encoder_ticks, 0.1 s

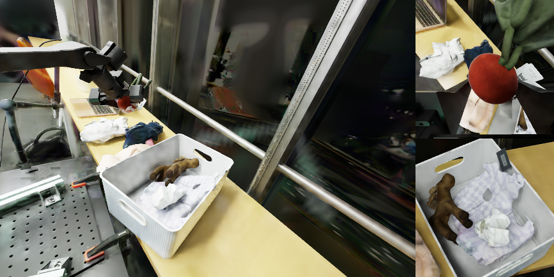R joints 30 117 122 -54 -3 -29, 462 275 260, 54 38 -75, 78 -56 28, 66. Camera 292 -401 545, 61 63 -48, 78 -58 22
2387,3383,3437,1438,2009,1717,66

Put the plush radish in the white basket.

2316,3336,3390,1404,1999,1728,25
